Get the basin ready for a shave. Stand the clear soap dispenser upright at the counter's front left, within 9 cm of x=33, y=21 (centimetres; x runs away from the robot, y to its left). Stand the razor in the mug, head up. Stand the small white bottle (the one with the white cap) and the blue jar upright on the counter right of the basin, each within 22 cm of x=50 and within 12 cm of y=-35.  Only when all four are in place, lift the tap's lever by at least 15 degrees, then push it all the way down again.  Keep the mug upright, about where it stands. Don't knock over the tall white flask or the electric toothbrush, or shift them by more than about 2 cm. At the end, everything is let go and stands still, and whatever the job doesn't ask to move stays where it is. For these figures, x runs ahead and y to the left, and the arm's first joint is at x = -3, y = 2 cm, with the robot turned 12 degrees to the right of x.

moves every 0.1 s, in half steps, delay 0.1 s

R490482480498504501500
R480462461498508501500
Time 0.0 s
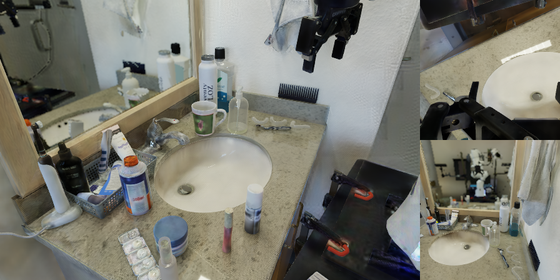C531 R557539387506599516419514443088e650470305

R437476435495520504500
R399496416492532506500
R387542410489538505475
R387580415486540503475
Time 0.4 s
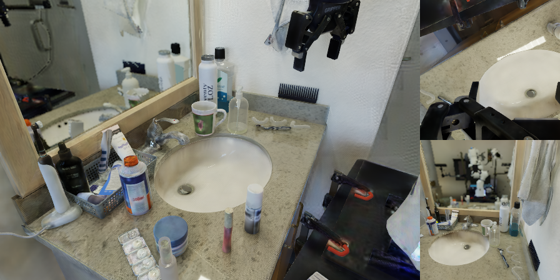C531 R547538377503599513412509453085e647468306

R397612428486538503479
R409630436486536503488
R421644444486534503500
R430650445489532505500
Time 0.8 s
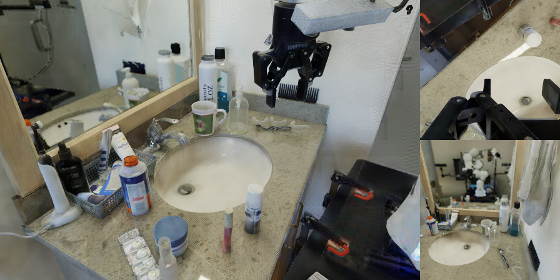C531 R534553368503600508406505466063e638461310

R437652448489534505500
R443654452489536505500
R457636464491528504500
R468618474492520501500
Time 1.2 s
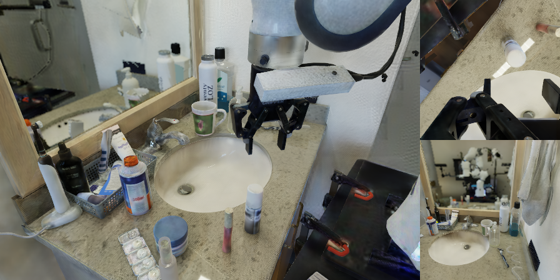C531 R525577360500600503402501482063e622453319

R478576488494512500500
R485540495494510502500
R487514501496506502500
R490500502499506503500
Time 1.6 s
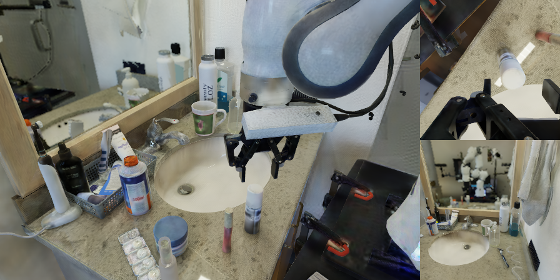C531 R524588358501600500401501485063e612450326

R489494500
R489494500
R490494502
R494496502
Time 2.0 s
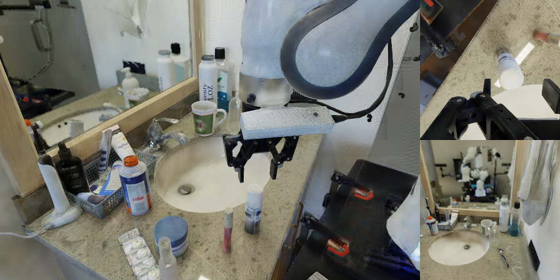C531 R523587358500600500401500487063e611450327

R498498501
R500498500
hold
hold
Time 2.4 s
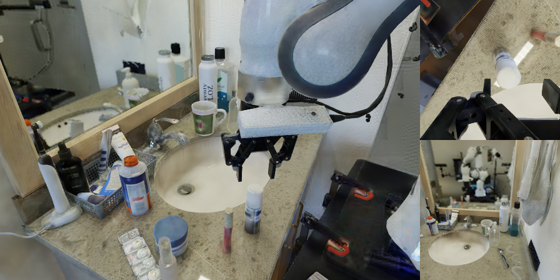C531 R522587358500600500401500488063e610450327

hold
R503524503
R504548505
R507578506
R510600504
R509604501
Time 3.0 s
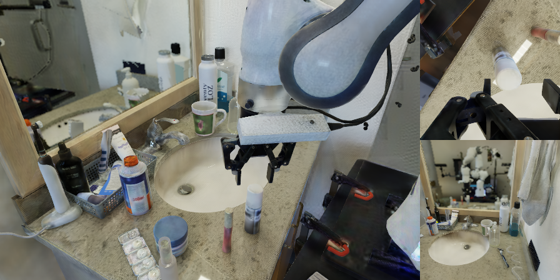C531 R522593359498600501401499489063e605450331

R507600497
R503580492
R501564491
R500544489
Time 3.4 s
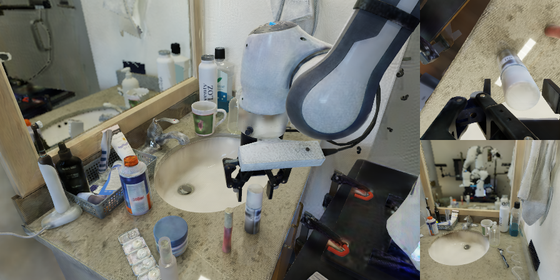C531 R523604360500600502401500489063e595450340

R498530490
R496520491497496499460
R497514493500496500460
R498510494500496500460
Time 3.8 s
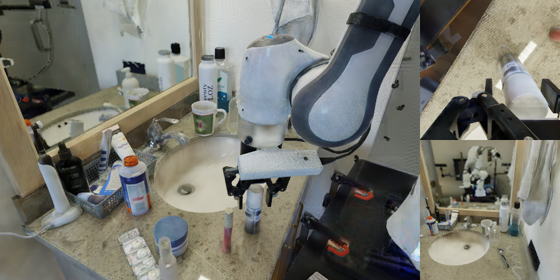C531 R523607359500600500401500489051e591451346

R500510496500498500460
R501508497499498498460
R501508497499496498463
R513488495497498499464
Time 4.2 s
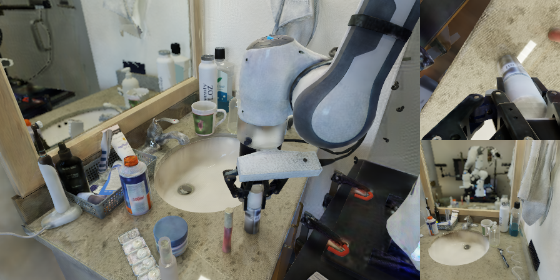C531 R523608359500600501401500488036e591451346

R527466491497498499464
R516448496
R502430504504494498490
R498438505506494500490
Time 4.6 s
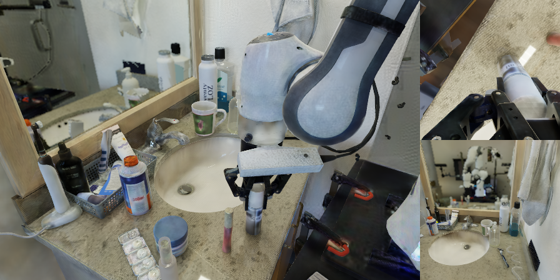C531 R523605358500600497401500490036e593450343

R498452505506496500490
R504468500
R508480499
R509484496
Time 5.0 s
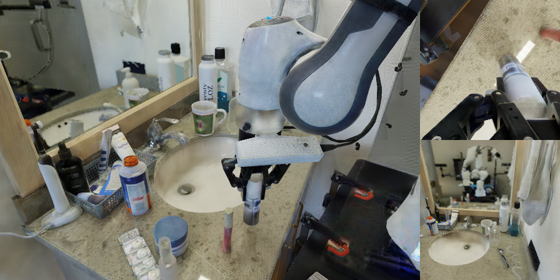C531 R522600360499600500401500489036e597450337

R508486494
R507486497
R504488500
R503492503
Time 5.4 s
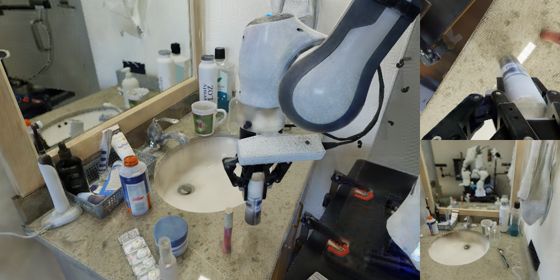C531 R523599359500600500401500488036e598450336

R503498503
R505502502
R504506500
R504506498
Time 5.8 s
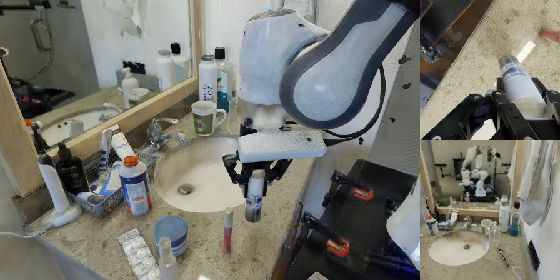C531 R523598359500600500401500488036e600450334

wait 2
R497502499
R496502500
R496502500
R496502500
R511476511
R529450523499502503490
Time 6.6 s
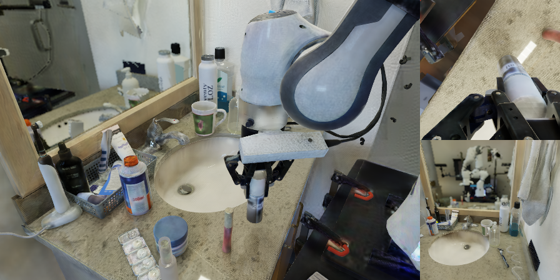C531 R524598359500600500401500488036e601450334

R546438563500508500490
R559430601504512500490
R561442633504514500490
R563458647504514498490
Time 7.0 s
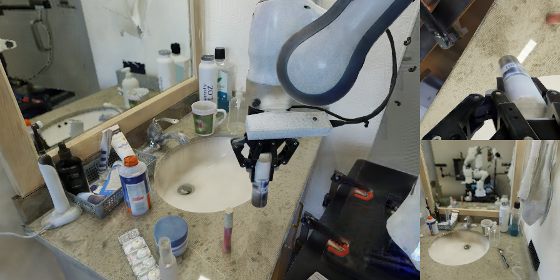C531 R529591370499600499400499493036e607450330

R569476653503514497490
R575490655502514495490
R578498652500514494490
R573502652500514494490
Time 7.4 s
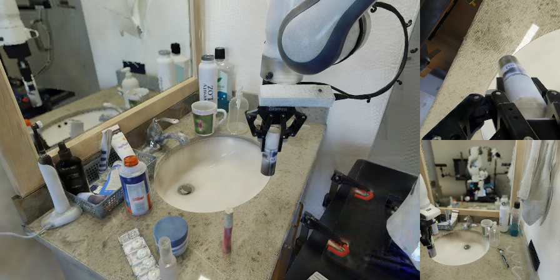C531 R537588390498600500400498500036e609450330

R569506653498514494490
R564510655498514496490
R563516658497514497490
R562522661497514497490
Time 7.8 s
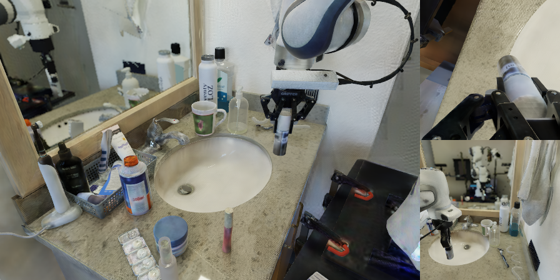C531 R550587414499600501401498510036e605449339

R562530661498514496490
R561538663498512496490
R557558654498514496490
R555574648497514499490
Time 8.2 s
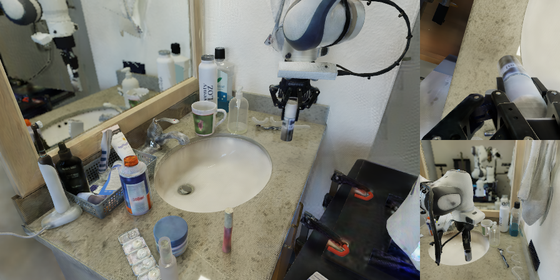C531 R560589435499600501402499518036e602450354

R538586612497510499490
R524594579
R508586546
R501574528
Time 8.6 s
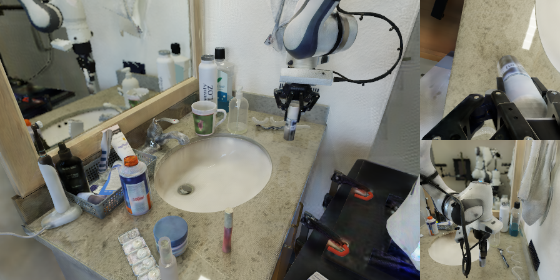C531 R565601447498600500403499523036e600454370

R499554520
R501538519
R503524518
R504518516
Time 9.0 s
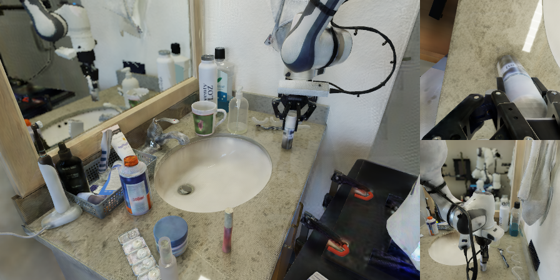C531 R564607447498600499402499521036e599456377

R503514514503502497539
R503512514503502497539
R503512512503502497538
R503512512501502497530
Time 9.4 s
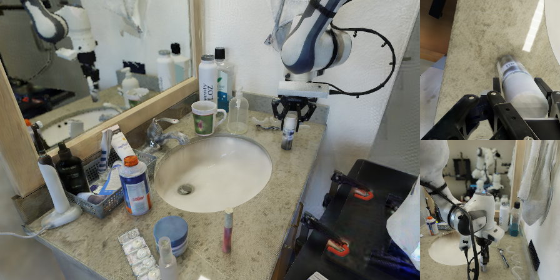C531 R565607448499600499402499521053e599457378

R503512512501502497522
R503512512501502497513
R502510510501502497505
R500508506
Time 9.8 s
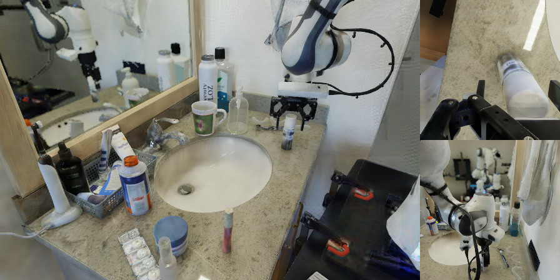C531 R565608449499600500402500521074e598457379

R502504504
hold
hold
hold
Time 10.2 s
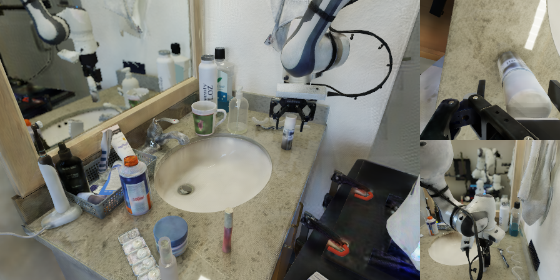C531 R565609450500600500402500522074e599457378

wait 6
R505470487
R510444477
R506408478
R502382478
R474362500
R451354522
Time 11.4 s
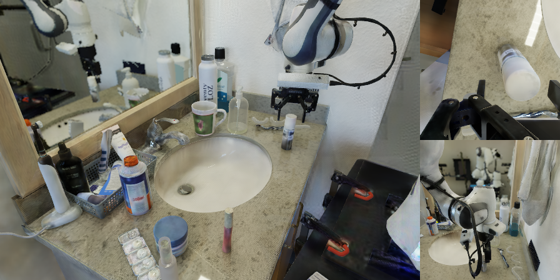C531 R565597451501600502403501523074e600454371

R424358540
R406368550494498502500
R393386555493500503500
R385400556491500504500
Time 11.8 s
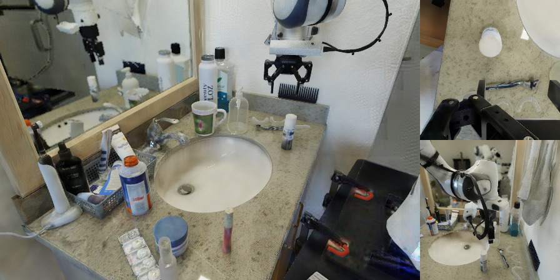C531 R556575460502600504402501522074e600452365

R376420566491500504480
R368440574491500504480
R362474585490500502483
R361502592490500502492
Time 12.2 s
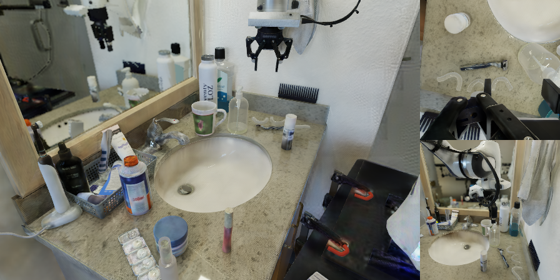C531 R540561470500600504403499522054e597455370

R386538575489500500500
R413564555489500500500
R446558531490500497500
R467538514493498499500
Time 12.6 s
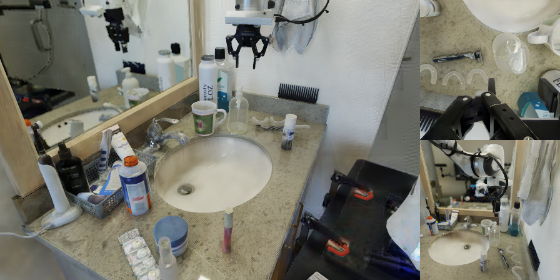C531 R528565479499600503403499523054e592460381

R476516504495498498500
R480502498
R482498492
R483500490
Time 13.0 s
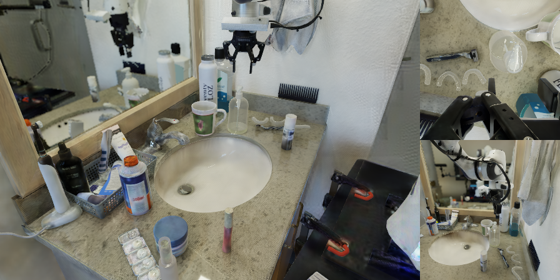C531 R527568481500600502403499523054e590463386

R485504491
R491506495
R497506499
R501504502
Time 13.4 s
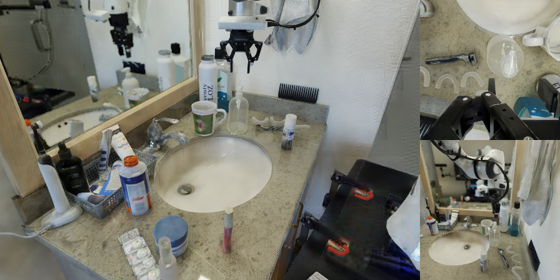C531 R525568480501600500402500522054e589464386

hold
hold
hold
hold
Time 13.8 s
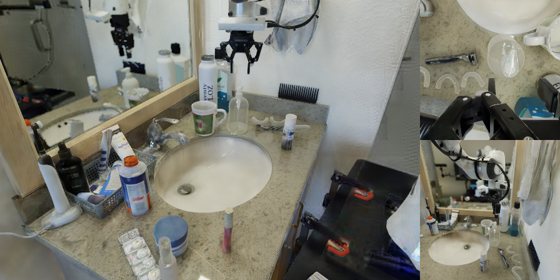C531 R525569480501600500402501522054e589464387

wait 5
R500524496
R500550496
R498580496
R497602499
R496604502
R497598503
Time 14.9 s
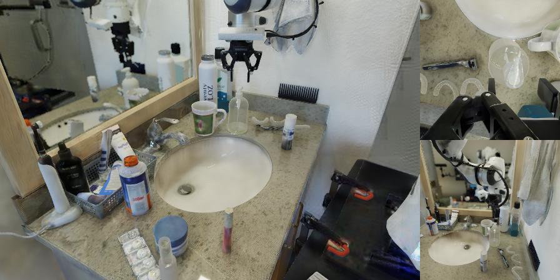C531 R525580479501600498402501522054e587467390

R498574505
R499552507
R499532507505500502500
R499520507507500501500
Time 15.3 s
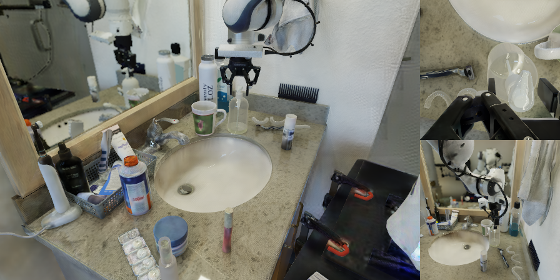C531 R525589479500600497402501522054e586470393

R500514506507500501460
R500512504507500501460
R502510504506500500460
R502510504506500500460
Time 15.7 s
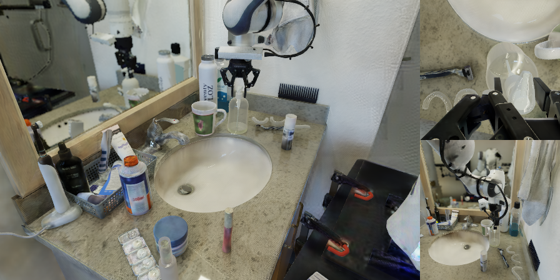C531 R525590479500600497403501522033e586470393

R502510504504500500467
R502510504504500500473
R508488492504500500473
R514466481504500500473
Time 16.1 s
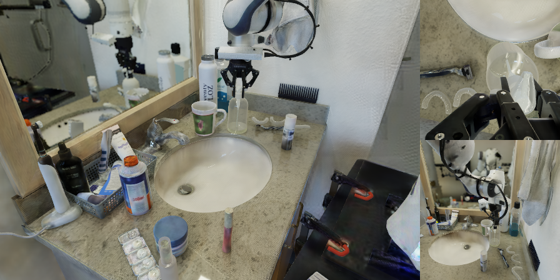C531 R524590480500600499402500522027e586470393

R508448488
R501430502
R500436504
R502452499
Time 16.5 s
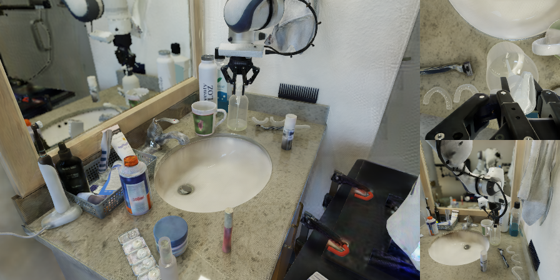C531 R524586480499600501402499522027e586468391

R502468495
R503478492
R503482492
R503482492
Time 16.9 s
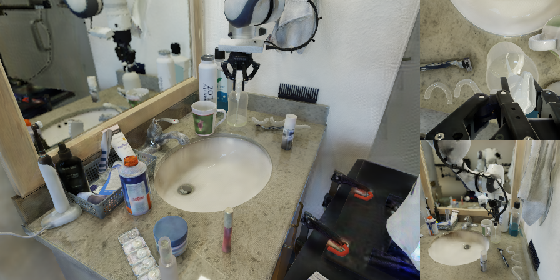C531 R525583481499600501402499522027e587467390

R500482494
R498484496
R497488497
R497496497
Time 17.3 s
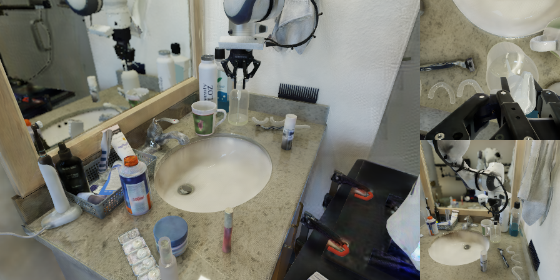C531 R525581480500600501402500522027e587467390

hold
R499504498
R500504500
R500504500
R500504500
R500504500
R500504500
R500504500
